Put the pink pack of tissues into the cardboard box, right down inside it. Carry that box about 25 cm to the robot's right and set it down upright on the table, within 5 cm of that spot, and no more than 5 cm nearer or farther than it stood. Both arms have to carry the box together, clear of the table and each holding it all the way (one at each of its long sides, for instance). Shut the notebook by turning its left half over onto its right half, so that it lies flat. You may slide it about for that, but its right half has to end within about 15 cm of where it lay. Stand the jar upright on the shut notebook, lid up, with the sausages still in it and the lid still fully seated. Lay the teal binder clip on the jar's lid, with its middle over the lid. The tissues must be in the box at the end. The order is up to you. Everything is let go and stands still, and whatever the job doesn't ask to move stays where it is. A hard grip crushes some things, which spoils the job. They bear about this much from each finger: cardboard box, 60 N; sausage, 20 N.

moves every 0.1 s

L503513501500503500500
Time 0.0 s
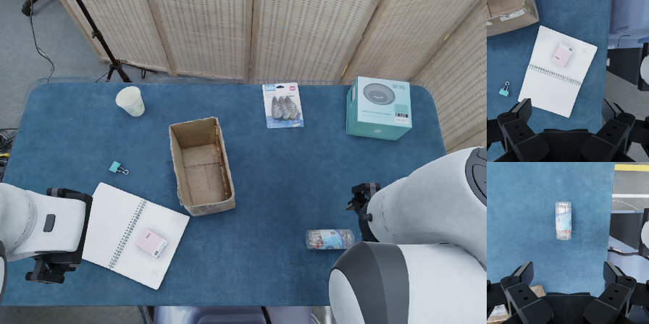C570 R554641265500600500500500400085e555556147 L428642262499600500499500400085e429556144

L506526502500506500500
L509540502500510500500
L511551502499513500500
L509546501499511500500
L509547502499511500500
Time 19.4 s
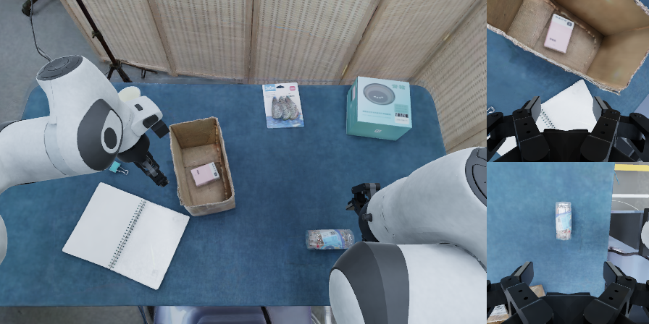C570 R554641265500600500500500400085e555556147 L449674303521596482563473428064e431553211

L477517487497495493500
L476518487497494493500
L473521486496493492500
L479517490497494493500
L477520490497494493500
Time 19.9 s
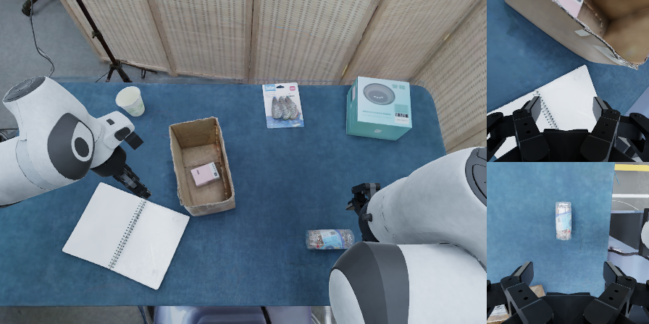C570 R554641265500600500500500400085e555556147 L439680297528594479568465435064e428554211

L476522489497494492500
L472526487496493492500
L478522491497495493500
L476523491496494493500
L475523491496494492500
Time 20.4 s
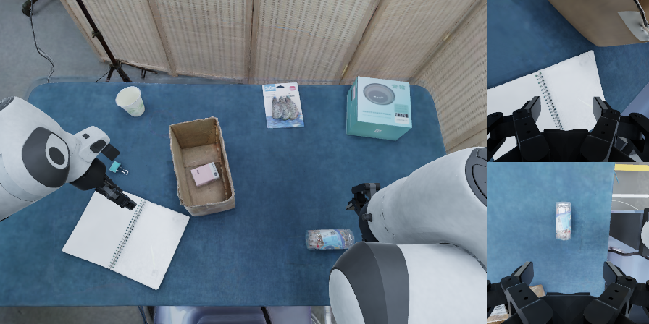C570 R554641265500600500500500400085e555556147 L428686290535591477571458443064e425555213

L471526490496493492500
L477522494497495493500
L475523493497494493500
L474524492497493493500
L470527490496492492500
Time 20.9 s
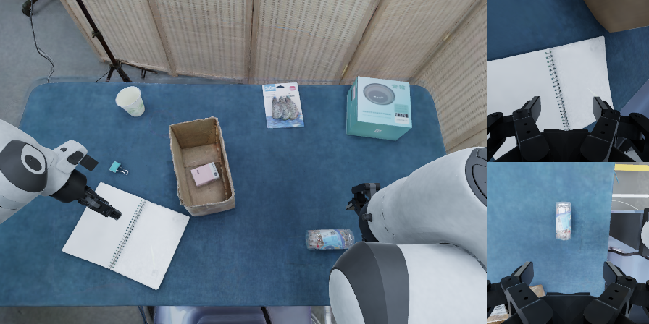C570 R554641265500600500500500400085e555556147 L418693284542587475573451453064e420557217

L476522494497494493500
L475523494497494493500
L477522497497495493500
L478521499498495493500
L479520501498495494500
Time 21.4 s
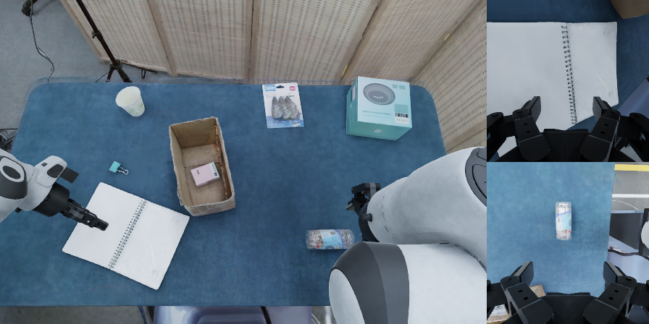C570 R554641265500600500500500400085e555556147 L408699278549583474574444462064e416560221

L481519503499496495500
L485516504499497495500
L488514506500498495500
L490513507500498495500
L490512507500498496500
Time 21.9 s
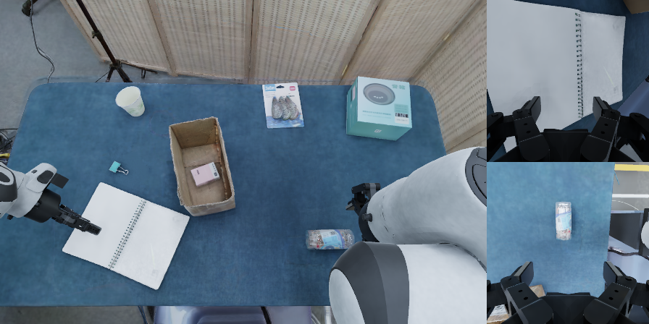C570 R554641265500600500500500400085e555556147 L403702275553581474573441466064e412562224

L490512507501498496500
L491512507501498496500
L491511507501498496500
L493510508501499497500
L495509509501499497500
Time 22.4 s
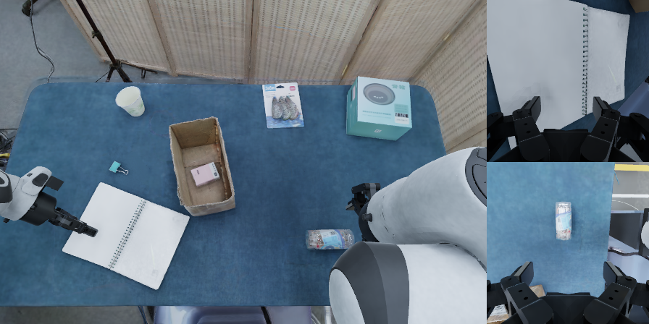C570 R554641265500600500500500400085e555556147 L401704274555580474573440469064e411563225

L497508510502500497500
L498507510502500497500
L498506510502500497500
L498506509
L497506508
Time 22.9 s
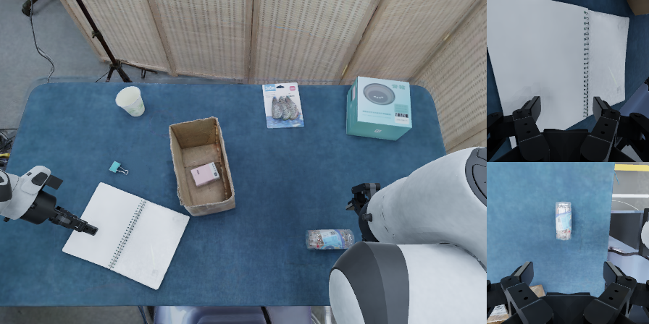C570 R554641265500600500500500400085e555556147 L400705276556579475572439468064e410564226

L498505505
L499504503
hold
hold
L500498499
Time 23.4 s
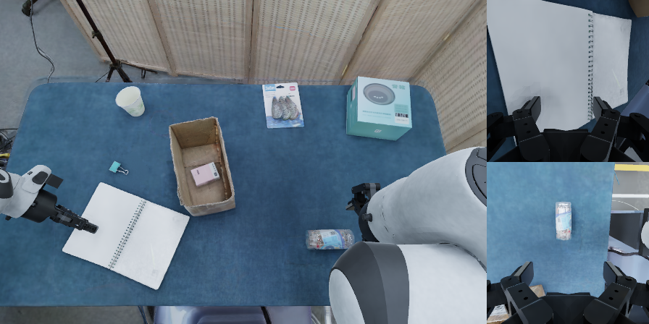C570 R554641265500600500500500400085e555556147 L400707277557578475572438468064e409566228

L501497499
L501497499
L501497499
L501498499
L500498499
L501498499
L501498499
L501498499
L501499498
L501500498
L501500498
L501500498
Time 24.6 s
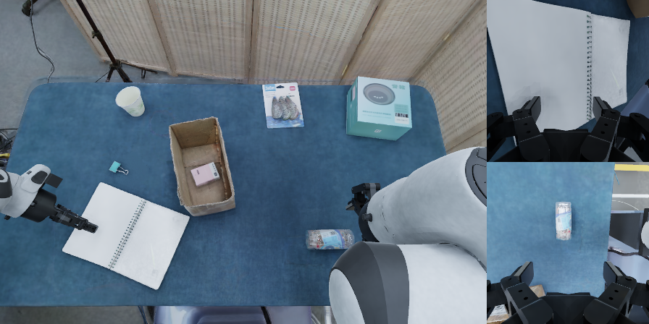C570 R554641265500600500500500400085e555556147 L400706277557578475572438468064e409566228

hold
hold
hold
hold
hold
L496503501500500501460
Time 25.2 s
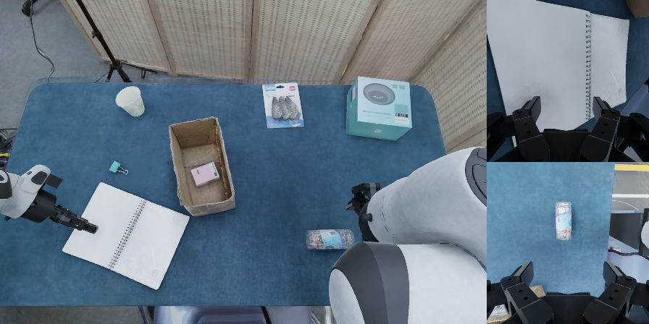C570 R554641265500600500500500400085e555556147 L400706277557578475571438468062e409566228

L493506503500500501460
L489509505500500501462
L486512507500500501471
L484515509500500501480
L483518510500501501489
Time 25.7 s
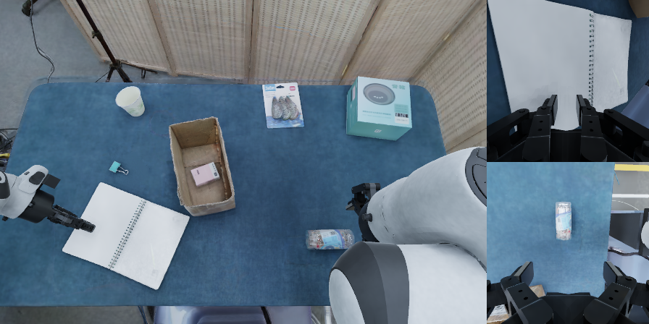C570 R554641265500600500500500400085e555556147 L398706277557579476572438469023e409566228

L486519509
L488520508
L491520507
L492520507
L492519507
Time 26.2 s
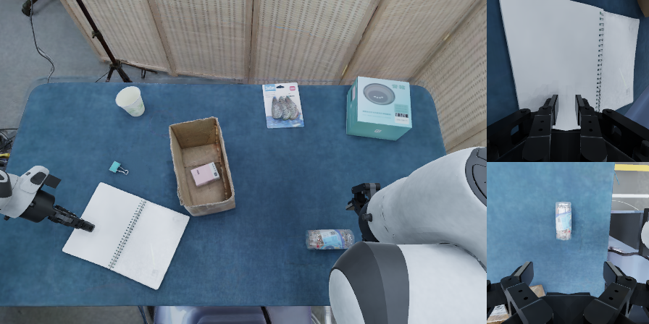C570 R554641265500600500500500400085e555556147 L397710277557578475572438470022e408568231

L492518507
L492515499501496500500
L491513490501491500500
L490511479502485500500
L490509469502480501500
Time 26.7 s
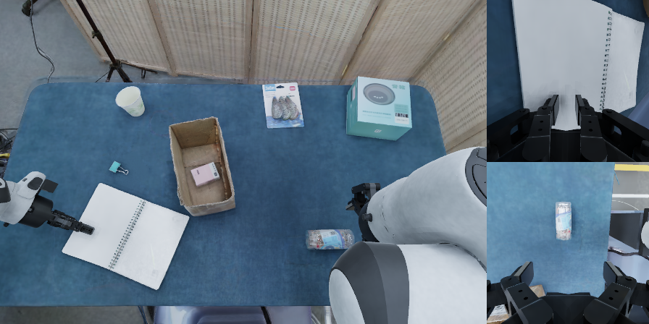C570 R554641265500600500500500400085e555556147 L395712275560578480574437476022e406569230

L490508460501478501500
L491507452501476502500
L493505449501475502500
L493504449501475502500
L494503448501476502500
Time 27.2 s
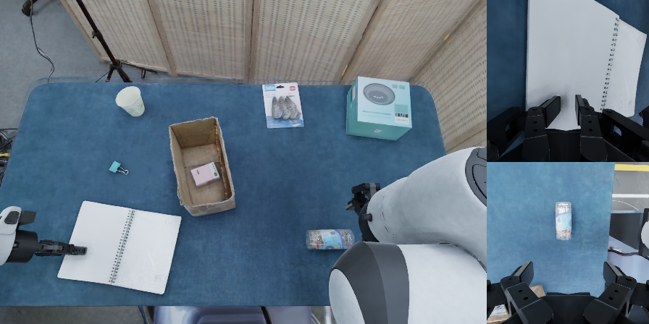C570 R554641265500600500500500400085e555556147 L393713260563577499578437501022e404563222

L494503449501477502500
L493503450501478503500
L493504450501478503500
L493504451501479503500
L493504452500481503500
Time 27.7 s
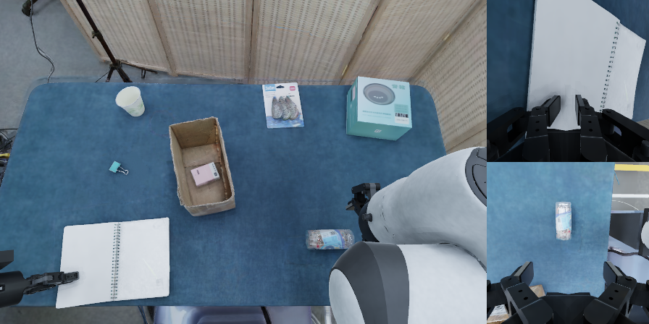C570 R554641265500600500500500400085e555556147 L391713243561577518574437523022e403558212

L493505457500484503500
L494505461500486503500
L495500473500491503500
L496495483500495503500
L495490488500499502500
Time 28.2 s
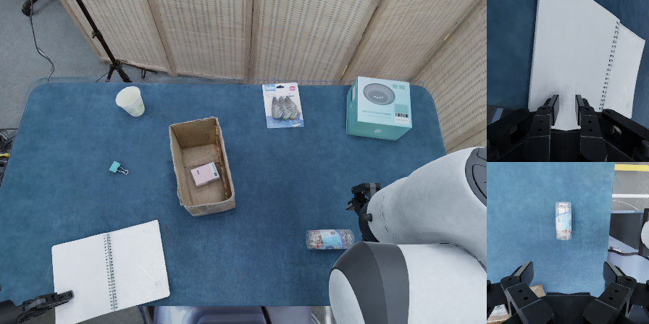C570 R554641265500600500500500400085e555556147 L390712233557577528569437534022e403556204

L495485489
L492486482501503499500
L492487478501503496500
L493489476502503495500
L494493480501502495500
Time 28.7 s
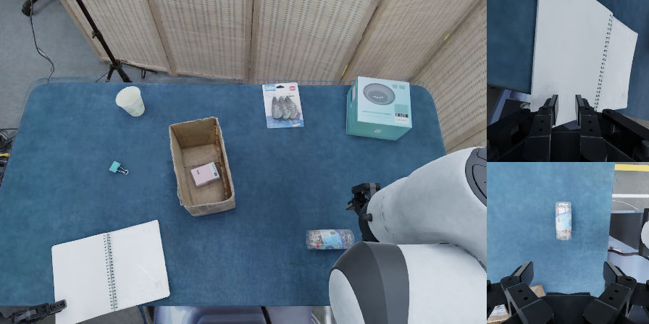C570 R554641265500600500500500400085e555556147 L389707227559576528568435532022e404554199

L494495483501503496500
L494497486501504496500
L493498487502505497500
L492499487502505497500
L492500486502504497500
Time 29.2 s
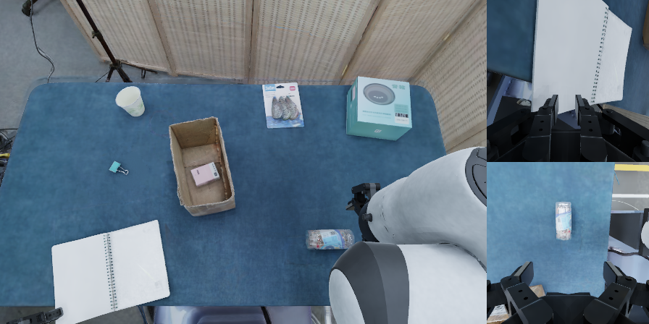C570 R554641265500600500500500400085e555556147 L389706223562573529566432530022e404554197

L492501485501504497500
L492502486501504497500
L492503488500504497500
L493503491500504498500
L493504492499504498500
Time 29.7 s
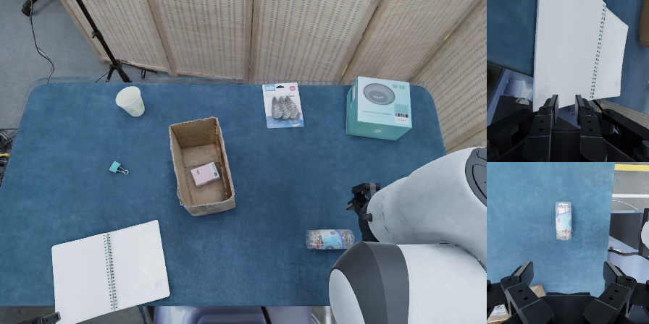C570 R554641265500600500500500400085e555556147 L388705221564571530565430529022e402554197

L494504493499504499500
L494504493499504499500
L494504494500503499500
L496503496
L497502497
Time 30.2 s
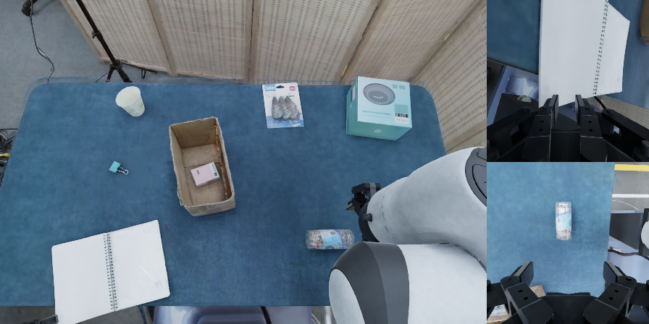C570 R554641265500600500500500400085e555556147 L387706220565571527565429527022e401555198

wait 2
L501499501
L501498501
L501498501
L501498501
L501498501
L501498501
L501498501
L501498501
L495502503500505500528
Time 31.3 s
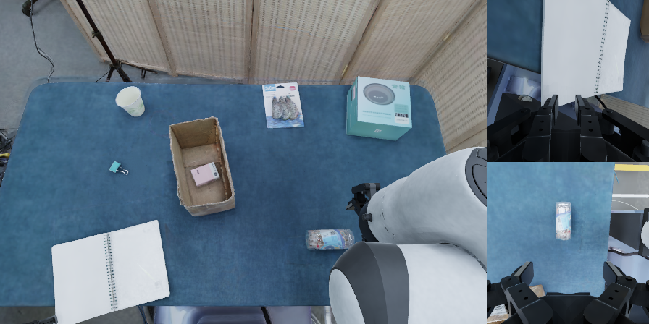C570 R554641265500600500500500400085e555556147 L386706219566570527565429526024e400556199

L489505504500510500528
L487513504499512500525
L486523505499512500516
L496530504498509499508
L506533504498507499500
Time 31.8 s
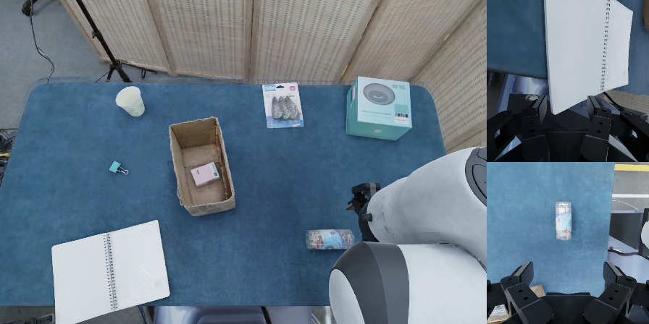C570 R554641265500600500500500400085e555556147 L384709220568571520568429518050e397558203

L515530505498504499500
L520525508
L517514508
L514504507
L510490506498500502500
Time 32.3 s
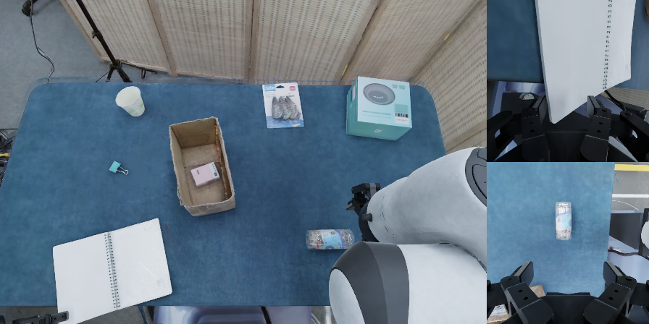C570 R554641265500600500500500400085e555556147 L390712222571569517567427516050e396560207

L507478506498500502500
L509466506495502503500
L513456507492504503500
L521451509489505507500
L528450511487506511500
